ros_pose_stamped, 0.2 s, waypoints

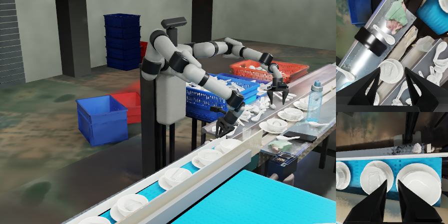R 399 -123 116, -44 -17 -88, 5 98 -21, 25. L 487 355 168, 20 -27 -94, -81 -58 0, 59. Base. Camera 1205 -1577 835, -57 75 -34, 80 61 0
right_pose: {position: {x: 0.3991, y: -0.1225, z: 0.1156}, orientation: {x: -0.048, y: -0.969, z: 0.098, w: 0.221}}
right_gripper: {position: 0.0246}
left_pose: {position: {x: 0.4868, y: 0.3549, z: 0.1682}, orientation: {x: 0.876, y: -0.451, z: 0.151, w: 0.075}}
left_gripper: {position: 0.0593}
base: {forward: 0.0000, left: 0.0000, turn_left: 0.000}

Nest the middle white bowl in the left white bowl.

right_pose: {position: {x: 0.4012, y: -0.1327, z: 0.1157}, orientation: {x: -0.011, y: -0.973, z: 0.111, w: 0.201}}
right_gripper: {position: 0.0240}
left_pose: {position: {x: 0.4868, y: 0.3550, z: 0.1681}, orientation: {x: 0.876, y: -0.451, z: 0.151, w: 0.074}}
left_gripper: {position: 0.0587}
